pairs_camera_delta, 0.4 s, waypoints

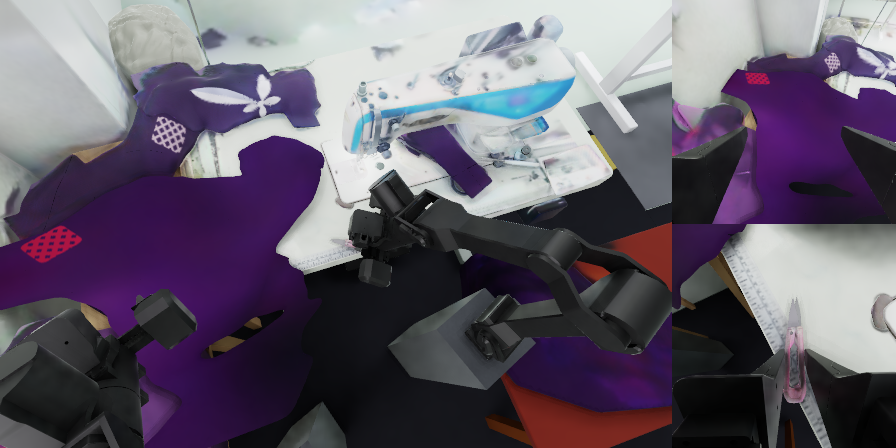R 52 44 767, -51 24 83, 17 -91 37, 15. L -283 126 445, -50 -33 80, 78 -57 25, 86. Camera 750, 0 -36 -93

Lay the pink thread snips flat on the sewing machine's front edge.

R: position x=+6 y=-10 z=-11 rotation rx=+0.5 ry=+1.7 rz=+3.2 grip=-15
